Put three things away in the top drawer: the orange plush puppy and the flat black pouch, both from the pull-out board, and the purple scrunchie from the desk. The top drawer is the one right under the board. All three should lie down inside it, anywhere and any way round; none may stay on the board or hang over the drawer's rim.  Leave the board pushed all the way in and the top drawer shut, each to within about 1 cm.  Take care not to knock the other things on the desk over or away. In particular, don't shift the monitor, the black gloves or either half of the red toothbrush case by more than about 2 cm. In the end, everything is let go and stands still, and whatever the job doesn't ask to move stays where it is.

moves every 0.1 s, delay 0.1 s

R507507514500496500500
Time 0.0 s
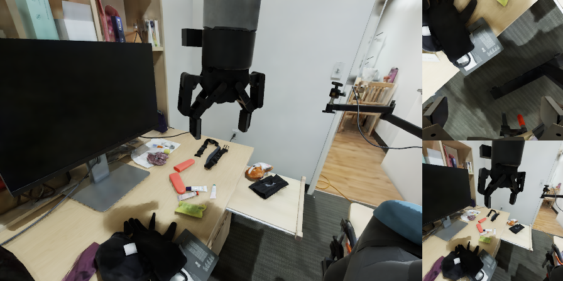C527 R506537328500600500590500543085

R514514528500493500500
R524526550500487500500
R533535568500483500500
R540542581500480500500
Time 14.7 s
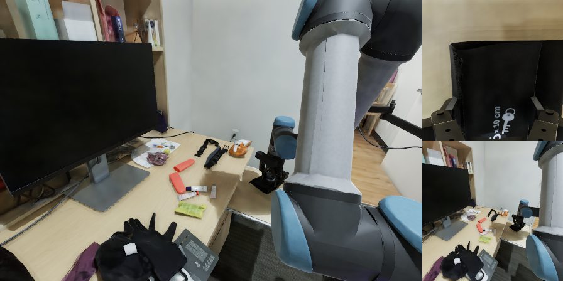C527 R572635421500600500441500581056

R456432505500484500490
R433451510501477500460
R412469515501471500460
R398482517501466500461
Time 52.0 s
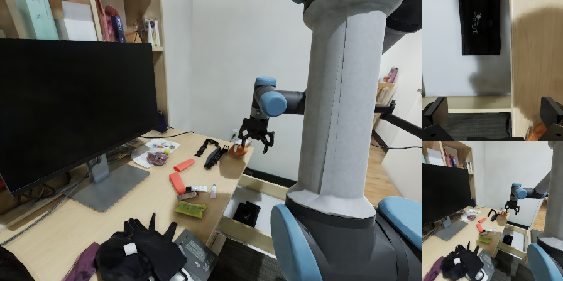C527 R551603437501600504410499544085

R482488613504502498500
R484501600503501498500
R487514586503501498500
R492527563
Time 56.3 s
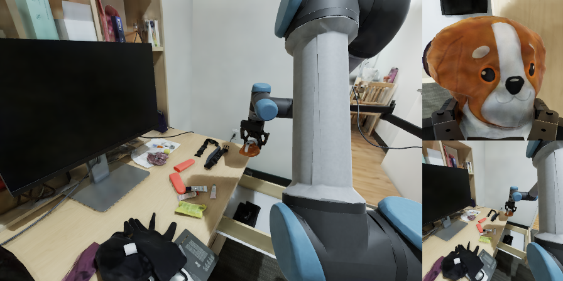C527 R557613455504600509413499549056

R553495404501496500490
R554496404501496500490
R551508418501496500490
R549519432501496500490
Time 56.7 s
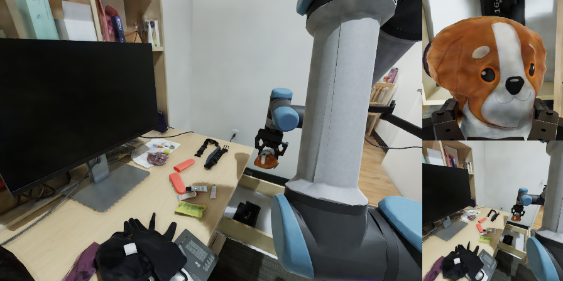C527 R570613432503600509411499546056

R541541463501497500490
R535560490
R529576514
R525587530
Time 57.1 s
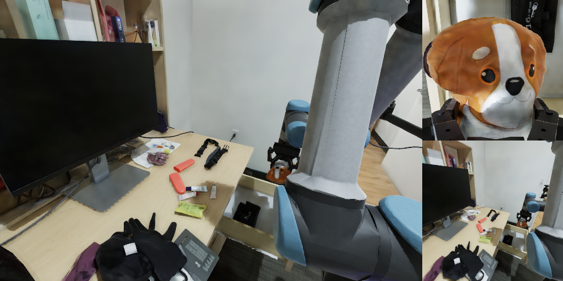C527 R581622420503600509410499544056

R522594538501499500490
R520597542
R515601536
R511604528
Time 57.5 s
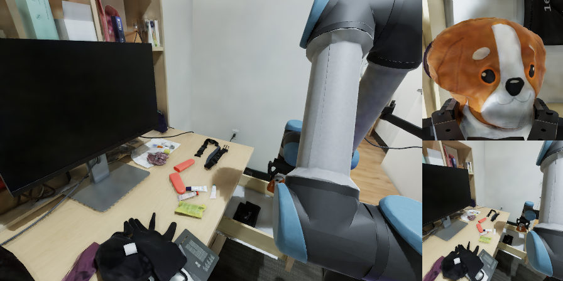C527 R587644428503600509410499543056

R507596519
R504586512
R502568507
R501553504
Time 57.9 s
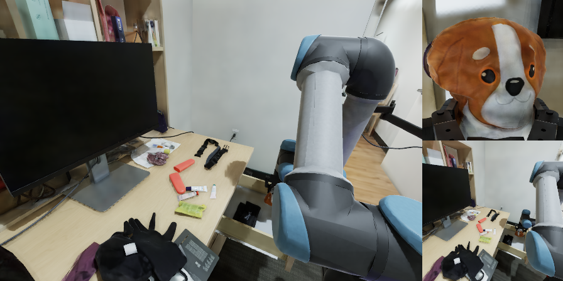C527 R589667433503600509410499543056

R500535503501499500529
R500521503501499500529
R500511503501499500529
R500505503501499500529
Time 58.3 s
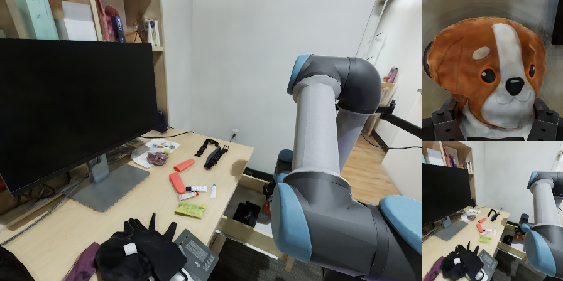C527 R589678433503600509410499543058

R501502503501500500524
R501500503501500500509
R500499503
R500499502
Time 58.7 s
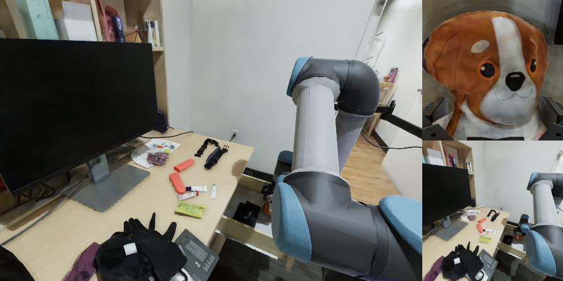C527 R589679433503599510409498542085

hold
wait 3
R500483500
R500467499
R499442498
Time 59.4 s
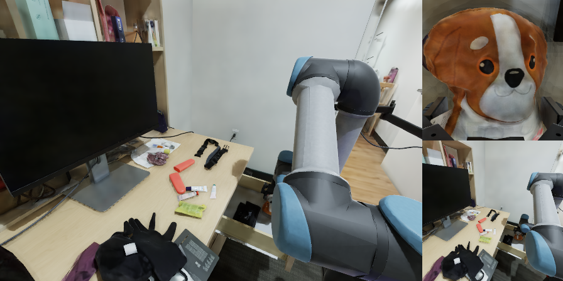C527 R589678434503599511409498542085

R498422496
R494408486
R491401477
R486399467
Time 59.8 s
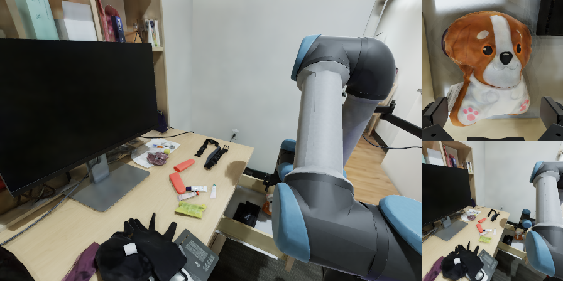C527 R589662433503599510410498543085

R483399460
R478401456
R474402455
R457415464500495500500
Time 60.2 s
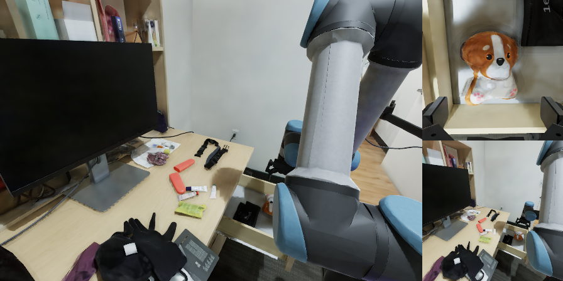C527 R585637425503599511410498543085

R442428473500490500500
R423450488501485500500
R410468500501481500500
R400481509502478499500
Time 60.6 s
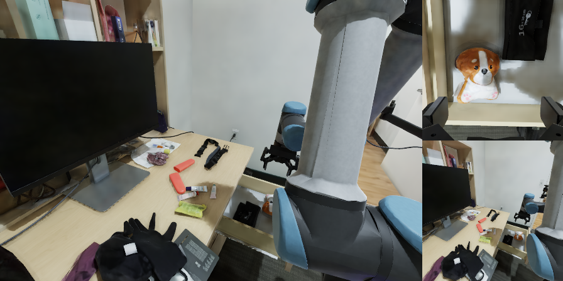C527 R572620419502599511407498537085

R395490515502477499500
R392494519502476499500
R391497520502476499500
R390499521502476500500
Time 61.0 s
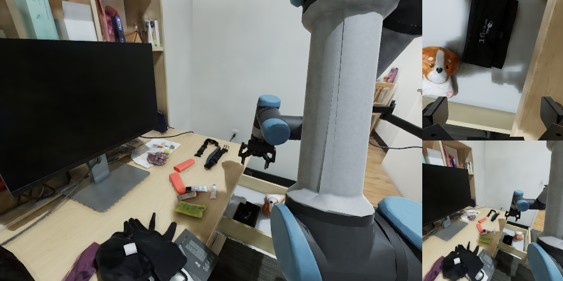C527 R548616422500599513402498519085

R390500521502477500500
R390500521502477499500
R390500521502478499500
R390500521502479499500
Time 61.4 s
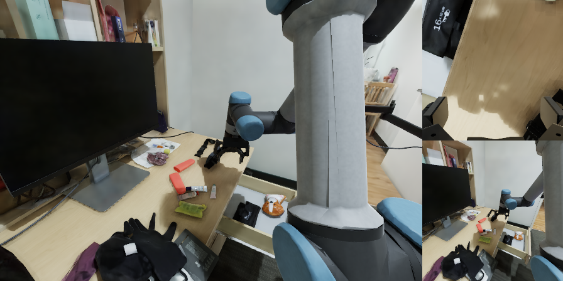C527 R522616428498599514400498499085

R390500521502479499500
R390501520502479499500
R390501520503479499500
R390503521503479499500
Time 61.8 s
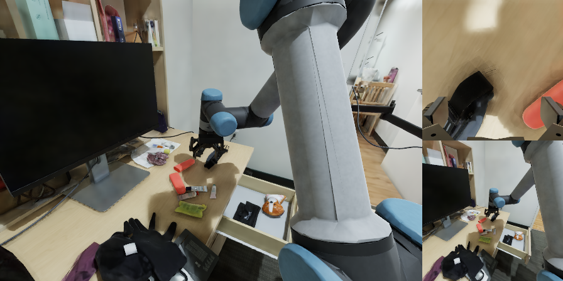C527 R496616433496599516402498482085

R390504522503479499500
R395510524502481498500
R400515526502483498500
R417518524502487499500
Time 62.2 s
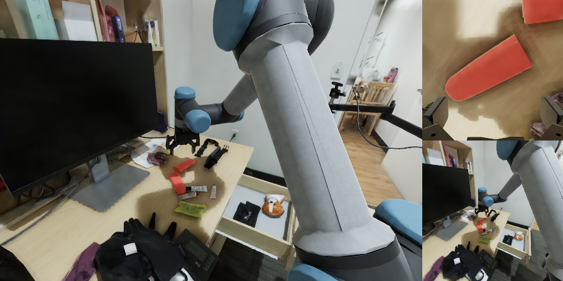C527 R470616439493598517406500466085

R432518521501490499500
R455515514501493499500
R472510508500496499500
R485507504
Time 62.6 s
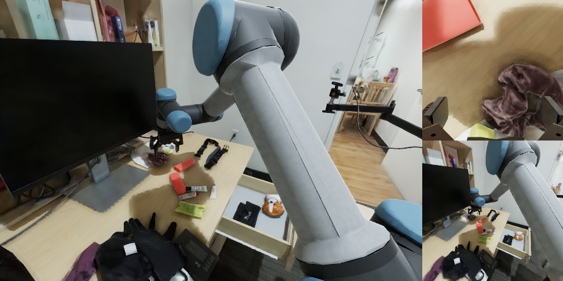C527 R453620445492598518409501458085

R493504501
R497503500
R498502499
R499502499
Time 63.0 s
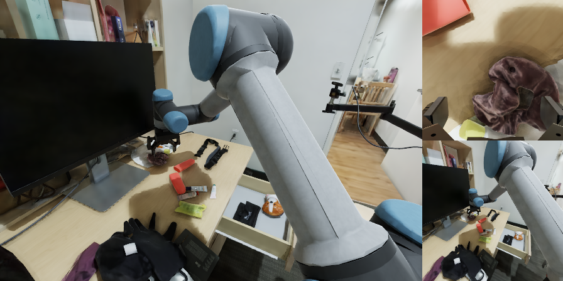C527 R450621446493598518410501457085

hold
hold
hold
hold
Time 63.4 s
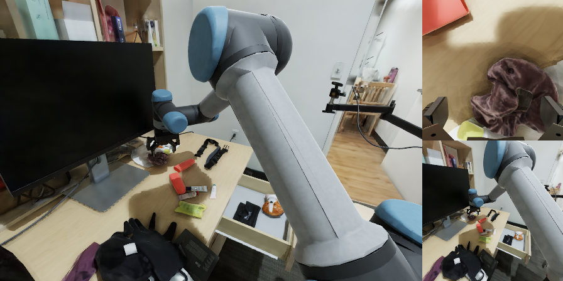C527 R450621446493598517410501456085

hold
R491503491499496499500
R482507482498491498500
R481514482498491497500
R481520484498491498500
R486522491499494498500
R491523496499496499500
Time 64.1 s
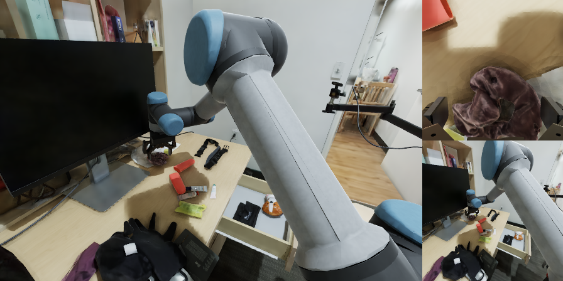C527 R446624442494599516413502450084

R495517499
R497511500
R498506501500500500465
R499503501500500500465
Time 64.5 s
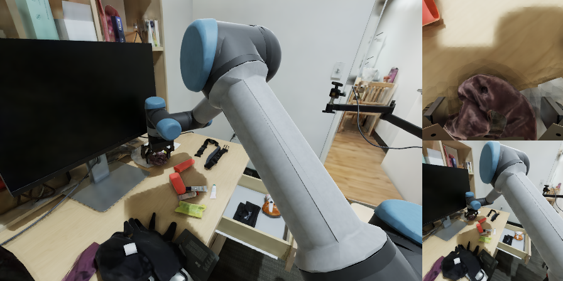C527 R445629441494599515415503448084

R499502501500500500465
hold
R500499500500500501480
R500499500500500500489
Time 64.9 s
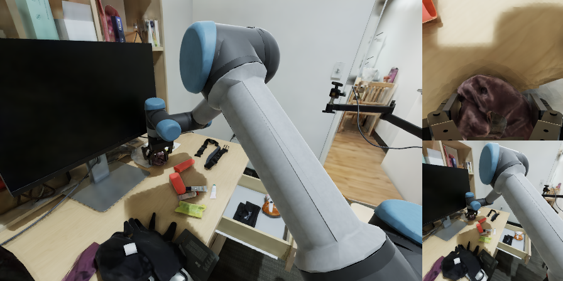C527 R444630441494599515415503448060

R500499500500500500490
R501499499500500500490
hold
R508487496
R515474492
R537465484500502500490
R558459477500503500490
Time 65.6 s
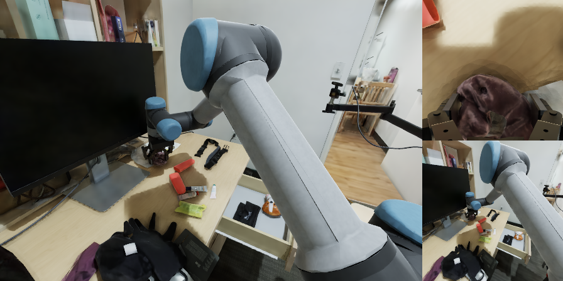C527 R446628440494599515415503448060

R578461470499508501490
R592464465499512501490
R602473463498524501490
R607480463498534501490
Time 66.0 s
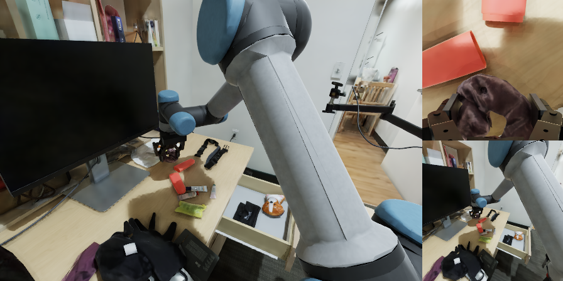C527 R462619433495599514412502453060

R611487463498543500490
R613492464497548500490
R614495465497551500490
R614497465497552500490
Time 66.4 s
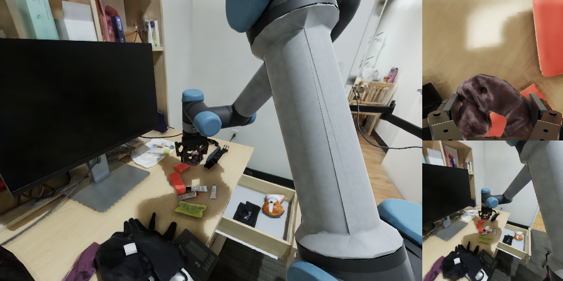C527 R488616424499599512402501482060

R614497465498552500490
R614498465498552500490
R614498465499551499490
R614498465500550499490
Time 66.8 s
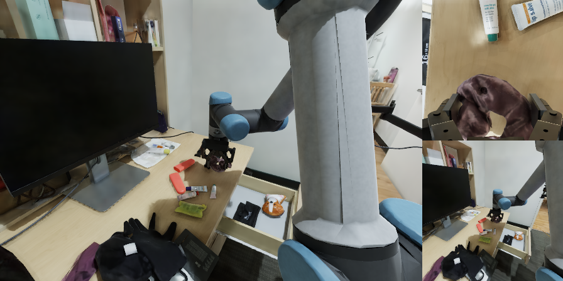C527 R515616416504600509403501525060

R614498465501550498490
R614498465502549497490
R613501465502550497490
R612505465502551497490
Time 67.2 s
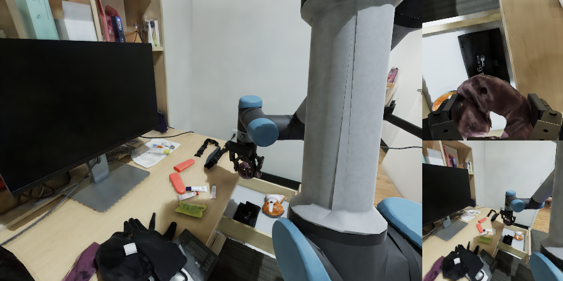C527 R542616407508599507422503562060

R597524469502546497490
R583543474502541497490
R557568481502532498490
R537588488501525498490
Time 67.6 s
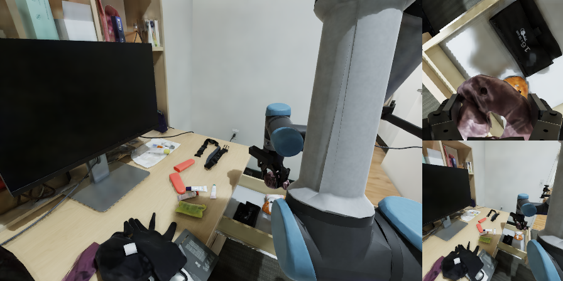C527 R566621400513599504451503587060

R520602492501519499490
R511610495501516499490
R505614497501511499490
R503616498501507499490
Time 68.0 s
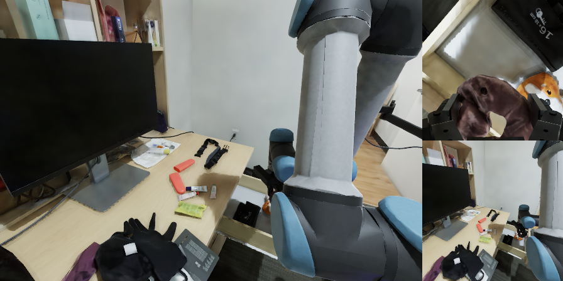C527 R573643398514599502467503594060

R502607499500504499490
R501597499
R501577499
R500561499
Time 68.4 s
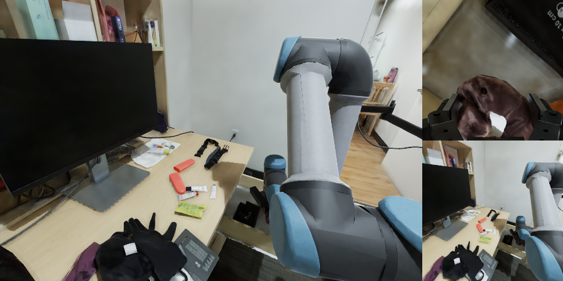C527 R573669398515599502471503596060

R500540499500501500525
R500525500501500500525
R500514500501500500525
R500507500501500500525
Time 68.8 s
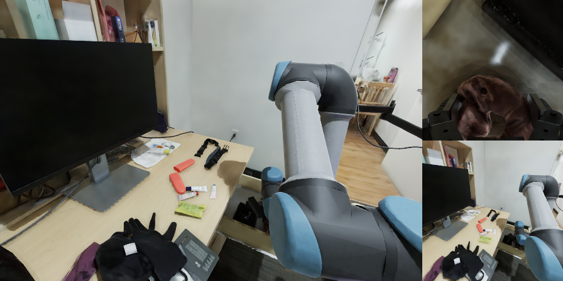C527 R573681397515599502472503596065

R501504501500500500515
R501502501
hold
hold
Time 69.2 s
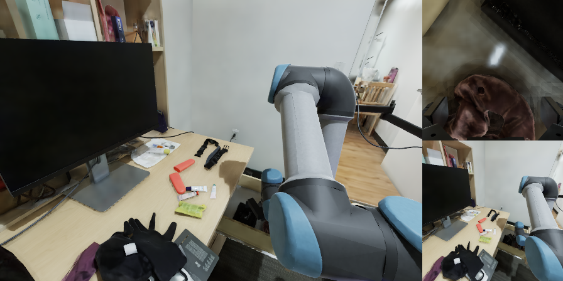C527 R573682398515599502472502596085

hold
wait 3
R500484500
R500468500
R500443500501503501490
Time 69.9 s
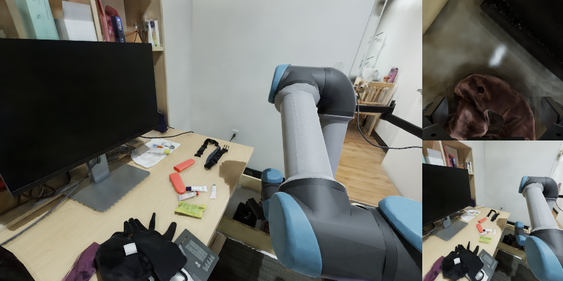C527 R573681398515599502472503596085

R500423500501505502490
R505412500502508503477
R510408500502511504478
R524423501502517506472
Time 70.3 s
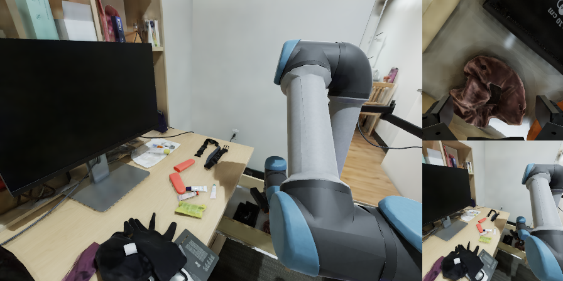C527 R574666398514599502475502597075

R537439502502523508473
R554459504502528511469
R568474505502532512469
R579485507502534513466
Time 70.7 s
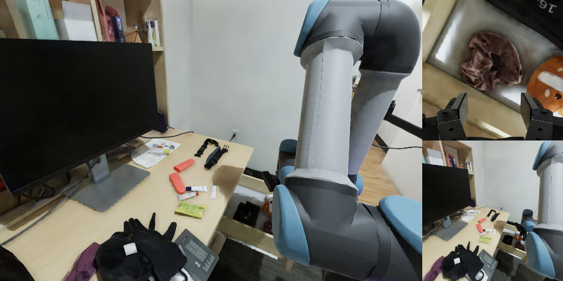C527 R582650398508600501492500600048

R585491507502535513468
R582497508502534513468
R576501508502533512471
R561512509502526510482
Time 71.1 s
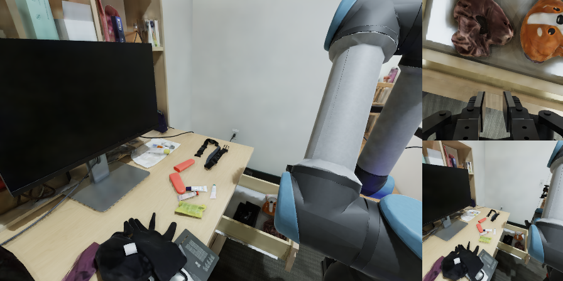C527 R601648400497600501520499598016

R548522509502519507485
R531531508501512504500
R518537507501506502500
R510529505500503501500
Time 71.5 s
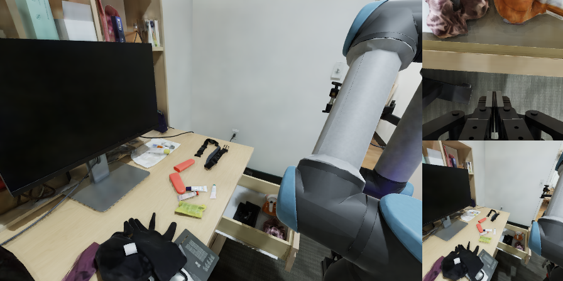C527 R613652402491600504537500593001

R504521504
R502512503
R501506502
R500503501
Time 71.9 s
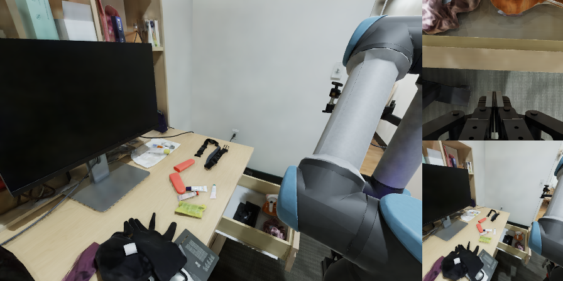C527 R615658402490599504539500592001

hold
hold
hold
hold
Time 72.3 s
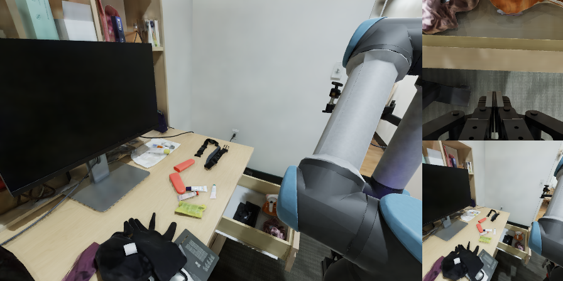C527 R615659403490599504539500592001

hold
R489499506502497503499
R477500512503494506499
R463500518503491508499
R453500523503489509499
R440501528503487511499
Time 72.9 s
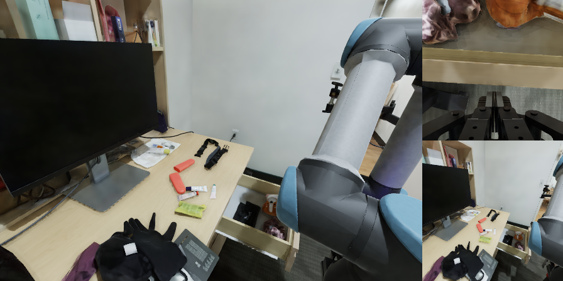C527 R611659405486599505536500593001

R431501532503486512499
R424502535504484518499
R420502536505483523499
R417502538505481529499
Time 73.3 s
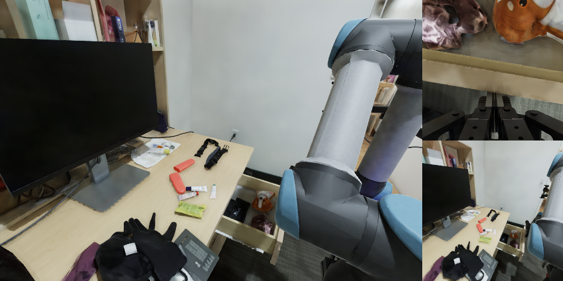C527 R596659413476597506525500597001

R415503538505480533499
R414503538505483539499
R413503538504486543499
R414503538504490547499
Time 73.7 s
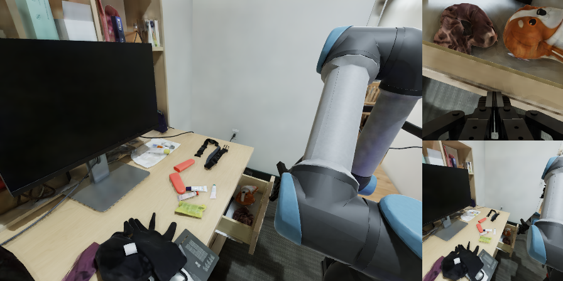C527 R576660422450587505510500600001

R414502539503494549499
R419502537502497549499
R424502535502500548499
R430501533501501542499
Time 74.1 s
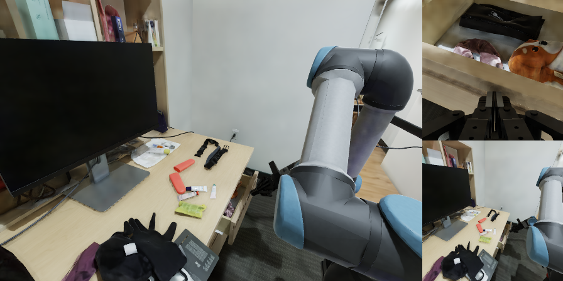C527 R556661432420560502503500600001

R435501531501503536499
R445501526501503526499
R454501522501503518499
R463500518501502511499
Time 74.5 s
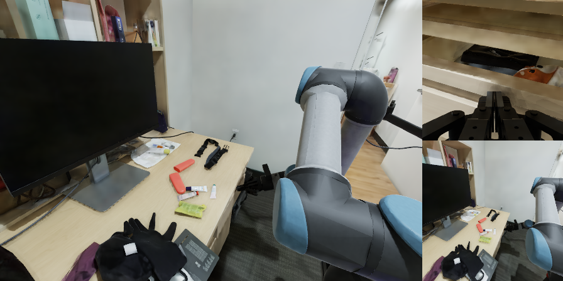C527 R540661439406533504504500600001

R470500514500501506499
R479500510500500503499
R486500506
R492500503
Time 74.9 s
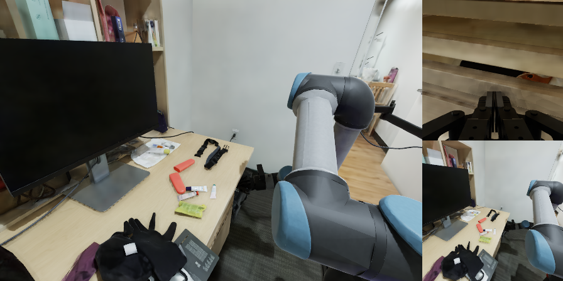C527 R533661443404526506506500600001

R496500502
R498500501
hold
R511496499500500501514
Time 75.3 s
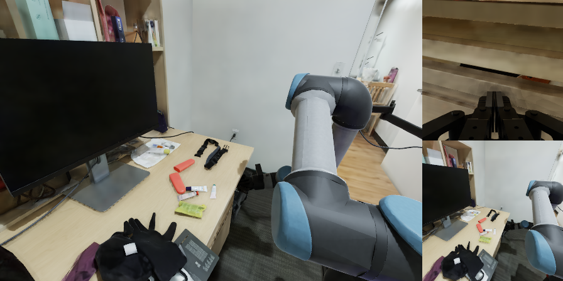C527 R532661443404526505506500600001

R524493499500500501509
R533491498500500500527
R540488499500500500527
R542487499501500500531
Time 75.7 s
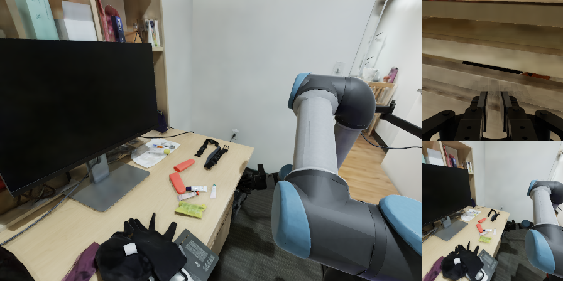C527 R535661443403525505505500600012

R543487499501500500534
R543486499501500500539
R543486499501500499534
R542486500501500499537
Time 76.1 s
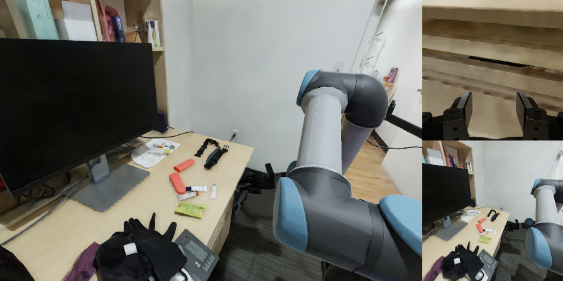C527 R544658442403525505505500600043

R541487500501500499533
R535488500501500499527
R530490500501500500522
R522492500500500500509
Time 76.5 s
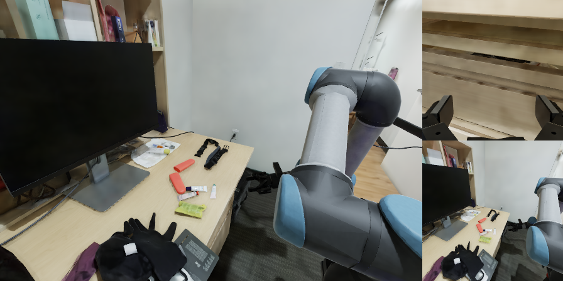C527 R553656442403525505505500600077

R515493501500500500507
R510495501
R507496501
R505496501
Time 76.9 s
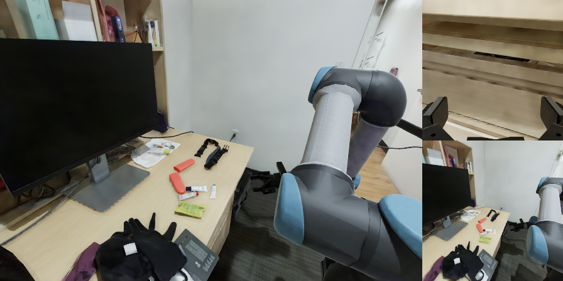C527 R557655441403525505505501600085

R504496501
R504496501
R503497501
hold
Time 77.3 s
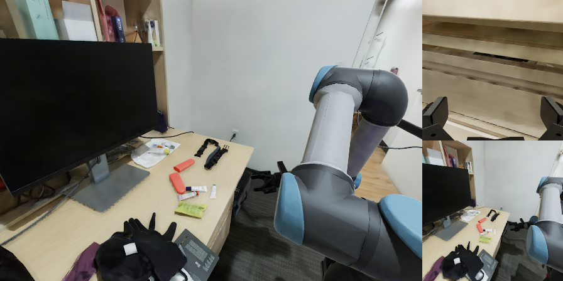C527 R558654442403525505505500600085

hold
hold
hold
R498501499
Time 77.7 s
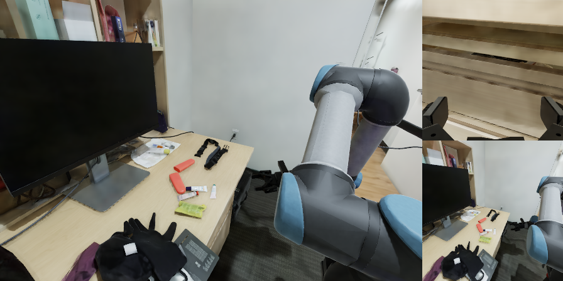C527 R558654442403526505505500600085

R498501499
R498501499
hold
hold
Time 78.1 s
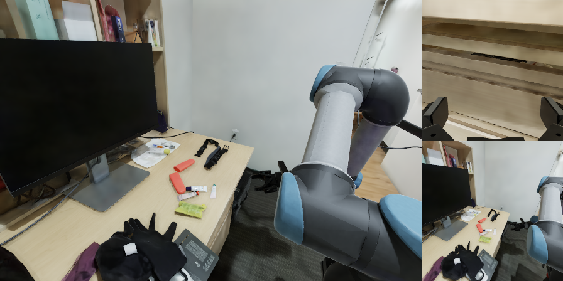C527 R558654442403526505505500600085

hold
hold
hold
hold
